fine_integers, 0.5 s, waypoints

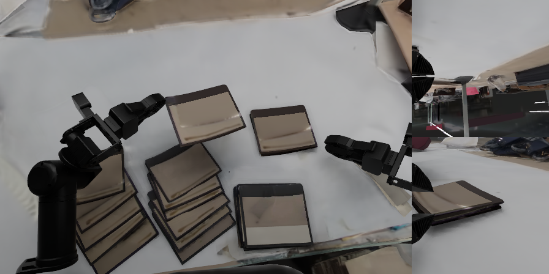R 406 -403 66, 65 62 -44, -24 -39 -89, 29. L 560 76 166, 61 -77 -20, 1 -24 97, 2. Camera 149 4 720, 45 -6 -89, -14 -99 0
40574,-40326,6577,-19552,7072,-5822,2887,55987,7570,16552,17434,4689,5820,226

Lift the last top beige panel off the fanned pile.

40572,-40345,6564,-19561,7073,-5812,3002,55785,6190,16724,17497,4589,5624,0
